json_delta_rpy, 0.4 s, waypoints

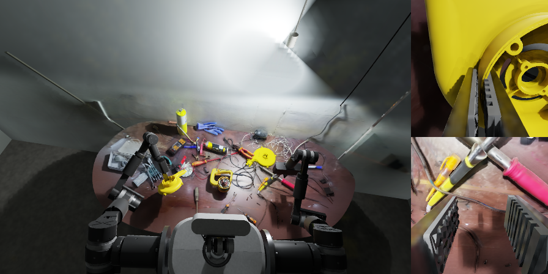R 489 -427 155, 3 0 -100, -1 -100 0, 34. L 443 280 159, -53 -32 -78, -57 -55 61, 4. Camera -97 49 1439, 55 0 -83, 3 -100 2

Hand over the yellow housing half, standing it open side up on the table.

{"right": {"rotation": {"roll": 0.0, "pitch": -0.1, "yaw": 0.0}, "grip": 0.41}, "left": {"position": {"x": 14.7, "y": -9.3, "z": 59.7}, "rotation": {"roll": 1.7, "pitch": 19.6, "yaw": 20.3}, "grip": 0.00}}
